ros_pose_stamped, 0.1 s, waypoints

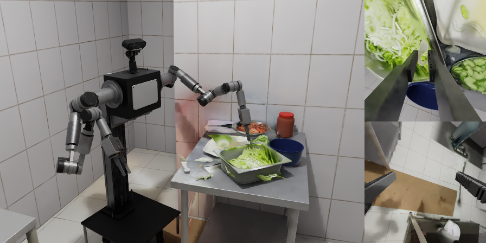R 402 -414 118, 59 -4 -80, 46 -80 38, 92. L 727 231 140, 30 -8 -95, -52 82 -23, 15. Base. Camera 1372 -1350 851, -54 77 -34, 82 57 0
right_pose: {position: {x: 0.4016, y: -0.4144, z: 0.1178}, orientation: {x: 0.903, y: 0.295, z: 0.291, w: 0.116}}
right_gripper: {position: 0.0920}
left_pose: {position: {x: 0.7268, y: 0.2311, z: 0.1400}, orientation: {x: -0.287, y: 0.945, z: -0.081, w: 0.134}}
left_gripper: {position: 0.0145}
base: {forward: 0.0000, left: 0.0000, turn_left: 0.000}

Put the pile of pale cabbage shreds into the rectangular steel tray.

right_pose: {position: {x: 0.4016, y: -0.4144, z: 0.1178}, orientation: {x: 0.903, y: 0.294, z: 0.293, w: 0.116}}
left_pose: {position: {x: 0.7728, y: 0.1973, z: 0.1045}, orientation: {x: -0.284, y: 0.937, z: -0.107, w: 0.174}}
left_gripper: {position: 0.0123}
